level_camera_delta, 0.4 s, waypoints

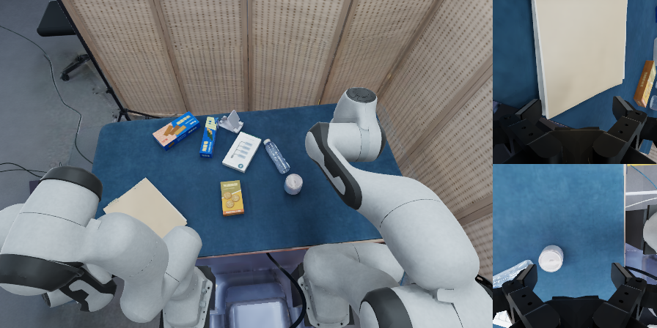R 273 819 461, 0 100 -4, 1 -4 -100, 85. L -389 1076 235, 52 68 51, 48 -73 48, 85. Camera 1112, 0 87 50, 100 0 0

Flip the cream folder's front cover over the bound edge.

L503489522504500497500
